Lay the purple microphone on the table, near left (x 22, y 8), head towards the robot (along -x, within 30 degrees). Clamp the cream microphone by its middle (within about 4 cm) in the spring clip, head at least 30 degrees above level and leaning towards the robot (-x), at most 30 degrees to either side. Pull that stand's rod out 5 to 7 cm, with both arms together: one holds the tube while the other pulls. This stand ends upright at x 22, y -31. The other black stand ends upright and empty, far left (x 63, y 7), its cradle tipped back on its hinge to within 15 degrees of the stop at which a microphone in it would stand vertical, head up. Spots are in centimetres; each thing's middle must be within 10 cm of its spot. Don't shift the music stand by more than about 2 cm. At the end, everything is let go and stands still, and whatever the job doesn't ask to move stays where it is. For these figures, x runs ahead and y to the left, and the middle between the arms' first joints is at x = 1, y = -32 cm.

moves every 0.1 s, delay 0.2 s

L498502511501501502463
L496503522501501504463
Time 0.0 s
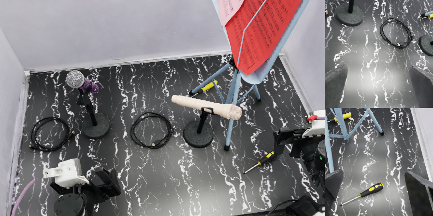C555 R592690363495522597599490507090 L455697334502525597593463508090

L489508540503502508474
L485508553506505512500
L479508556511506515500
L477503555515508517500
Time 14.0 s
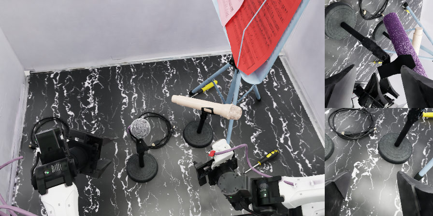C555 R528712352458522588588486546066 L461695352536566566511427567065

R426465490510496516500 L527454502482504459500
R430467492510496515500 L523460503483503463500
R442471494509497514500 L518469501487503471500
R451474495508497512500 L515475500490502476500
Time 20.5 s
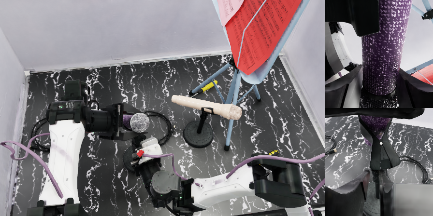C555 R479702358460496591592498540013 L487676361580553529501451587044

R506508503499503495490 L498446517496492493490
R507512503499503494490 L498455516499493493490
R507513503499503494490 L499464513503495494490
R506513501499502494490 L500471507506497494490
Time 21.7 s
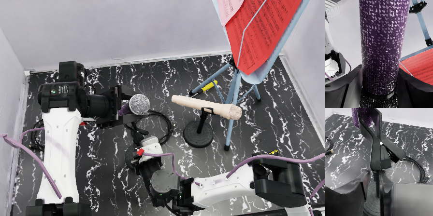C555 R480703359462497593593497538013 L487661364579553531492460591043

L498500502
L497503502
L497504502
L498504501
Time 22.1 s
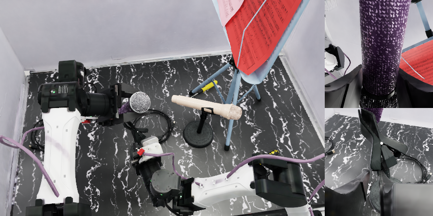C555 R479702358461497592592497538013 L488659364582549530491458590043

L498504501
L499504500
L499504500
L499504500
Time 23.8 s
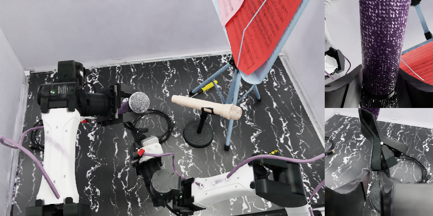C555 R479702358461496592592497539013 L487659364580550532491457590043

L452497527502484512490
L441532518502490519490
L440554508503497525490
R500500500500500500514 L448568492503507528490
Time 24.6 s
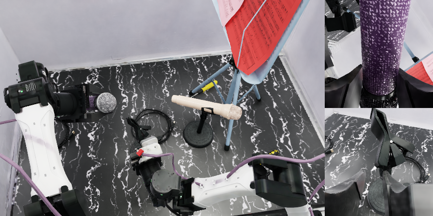C555 R480702359461496592592495538024 L460670370558566548495445583043

R499500500499500503500 L467562456507527528490
R503501490 L469563454506530527490
R506501481 L469563454506532528490
R510505479499497502500 L469562456506533528490
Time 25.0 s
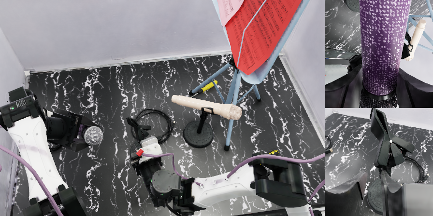C555 R480702359461496592592494538020 L450690357550577539524444580043

R512507479499494502500 L469560456506534529490
R513515492499488500535 L468556460505533530490
R513521503499482499535 L467552464504533530490
R510527509498477498524 L466548469502532531490
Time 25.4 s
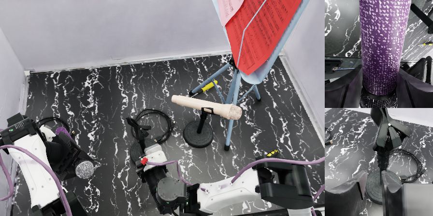C555 R484706354458498591591491541024 L443710342541587529557451566043

R508529513498474498500 L463545473501530531490
R504527513498473499500 L461542476500528532490
R502526508498471499500 L458538479500527533490
R500525506498469499500 L463528485499521528490
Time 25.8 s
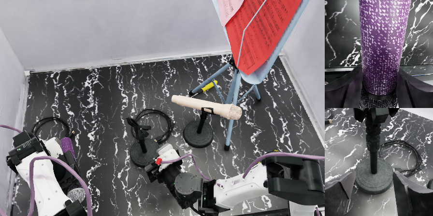C555 R492716357443505582581484557054 L435725331524595522585469543043

R501523505498469499500 L468518491499516523490
R501521504498469500500 L477520497499510515490
R501521503499468500500 L484527500499505510490
R496513498501475501500 L490532500498502505490
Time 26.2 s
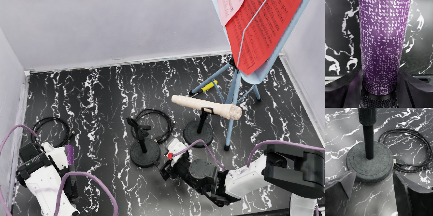C555 R497728363426515566564483575054 L427734326505598519597490524043

R492507494502482501500 L492531502499501504490
R490504489502488501500 L492525504500500503490
R491503491502492501500 L493521504
R494503495502495501500 L493513504
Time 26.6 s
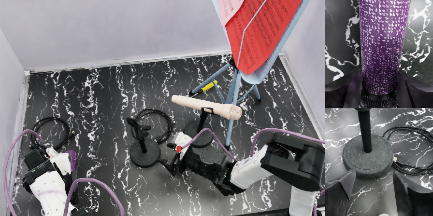C555 R499731365415516551549485586054 L426743325501598518598495521043

R495503497502497502500 L494508503
R496503498 L495505502
R498503499 L497504500
L498504498497499500490
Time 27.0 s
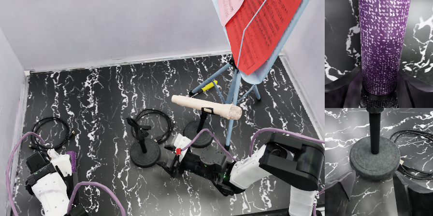C555 R498732364413515546544484588054 L425746326500598520598496520043

R499498500 L499504497497499500490
L499504498497499500490
L499502499
R500502499
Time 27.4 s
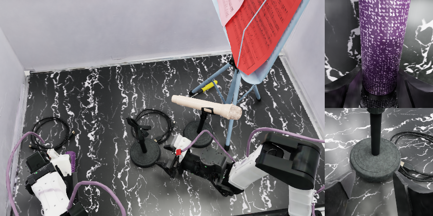C555 R497732364412513546544484588054 L424747326499598519598497521043

R500502500
R501502500
R501502500
R501502500
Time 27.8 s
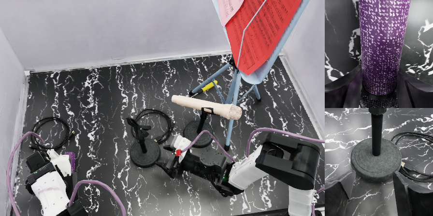C555 R497732364412513546544484588054 L424747326499598518598497521043

R501502500
R486506507498502500500 L501500499500500499514
R472510514497505501500 L501500499500500499505
R460510520497506503500 L501500499500500499511
R456505524497508504500
R466500521497507504500 L501500500500500499511
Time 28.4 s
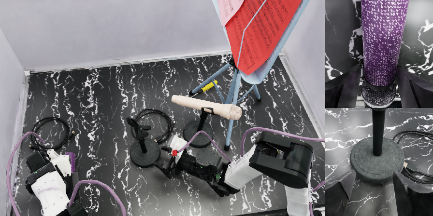C555 R493735365413515546544484588054 L424747326499598518598497521051

R475497519497506503500 L501500500500500500509
R486497513497504502500 L501500500500500500506
R492497509497503501500
R496498506498502501460 L501481498
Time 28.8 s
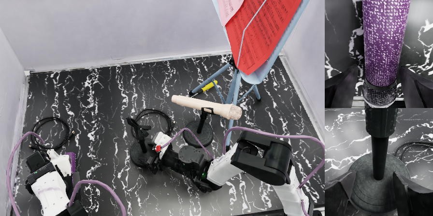C555 R483737370414513550548486587054 L424747326499598518598497521061

R497497506498502501460 L501462496
R497496506498502502460 L501444495
R496497504498501502483 L500434494
R496497504498501502484 L504454491
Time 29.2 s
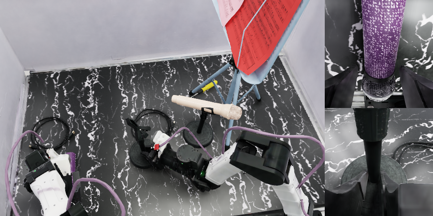C555 R482737371415513551549486586017 L424742326499598518598497521061

R497497503499501501484 L508477487496500497500
R498497502 L509494488495501496500
R499497501 L506497491497501497500
R496476503503500508490 L502497496
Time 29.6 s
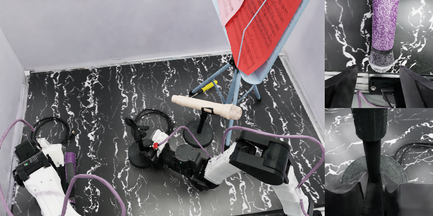C555 R481737371415514551550488586017 L423729325497598520598498522061

R492455505507500514490 L501496498
R490430501508500517490 L500496500
R488405496509500520490 L499496501
R489393493508502520490 L499497502
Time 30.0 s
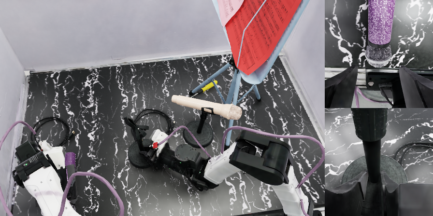C555 R481737371415514551550488586017 L425729323499598517597497522061

R490381490508504521490 L499498502
R490388489507510524490
R492406489505517524490
R497433491501525522490
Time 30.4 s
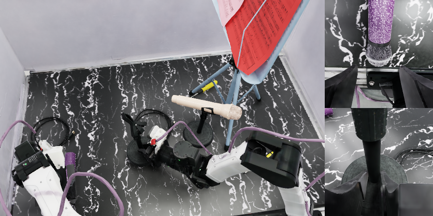C555 R480727370416514552551488585017 L425728324499598518598497521061

R502453493498530519490
R505461496497534519490
R506465500496536519490
R508473501496537518490
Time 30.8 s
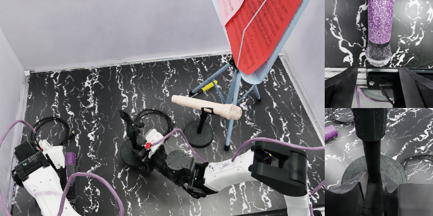C555 R477719363425508566566492575017 L425728324499598518598497521061

R510480500495537516490
R510492501497530515490
R509504502498523513490
R510519504499515509490
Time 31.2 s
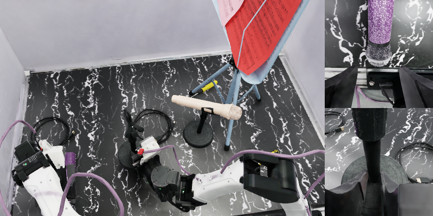C555 R476719361448507585585498553017 L425728324499598518598497521061

R509528504500510506490
R507530502500506504490
R507532500501504502490
R506514500501503504490
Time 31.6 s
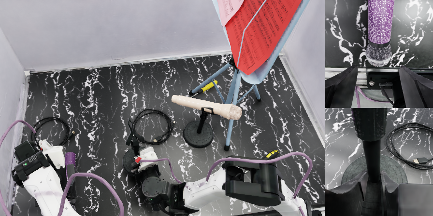C555 R478733361459511591591494542017 L425728324499598518598497521061

R506503499501503504490
R506502499501502500534
R507502499501502500534
R507502498501502499531
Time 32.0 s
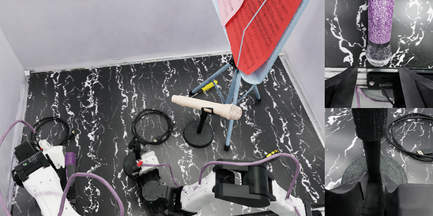C555 R478738362461509591592498540018 L425728324499598518598497521061

R507503498
R507505498
R506505498
R505505498
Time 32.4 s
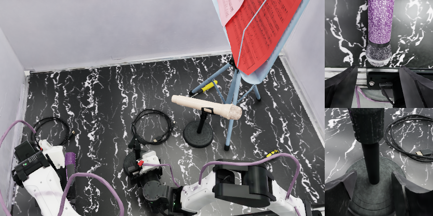C555 R479738362462508592592499539050 L425728324499598518598497521061

R503503499
hold
R505497487500496499500
R510493474500493499500
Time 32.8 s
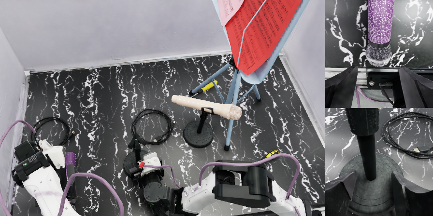C555 R480739361462509592593498538050 L425728324499598518598497521061

R514488462500491500500
R512478458500489502500
R506477471500492503500
R500476488500496505500
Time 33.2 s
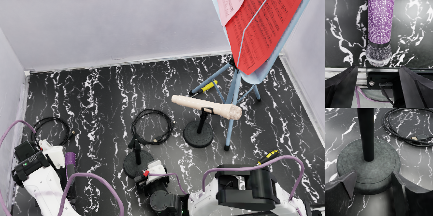C555 R484741353457511590590494543050 L425728324499598518598497521061

R496478499500499506500
R496482502500500505500
R497483503500500505500
R497483504500500505500
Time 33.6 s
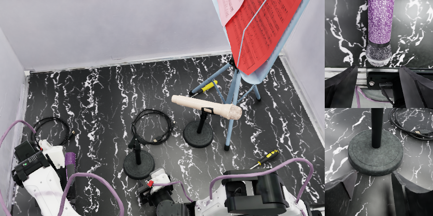C555 R486739347453511587587494548050 L425728324499598518598497521061

R497484503500500504500
R497487502500500504500
R498493502
R499499502
R499502502
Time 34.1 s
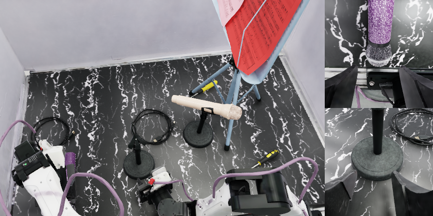C555 R485735347452509587588497548050 L424728324499598518598497521061

R499502501
R499502500
R498502499
R498502499
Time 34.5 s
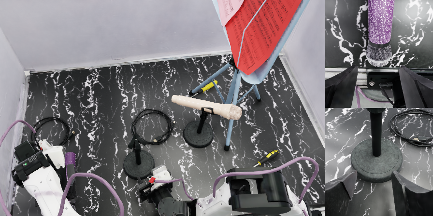C555 R485735348453509588588498548050 L424728324499598518598497521061

R499502499
R499502499
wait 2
R507493500499499498520
R516484500497498497520
R537473501493498495514
R557463503490498493500
R572466506487499492500 L510496504505500503492
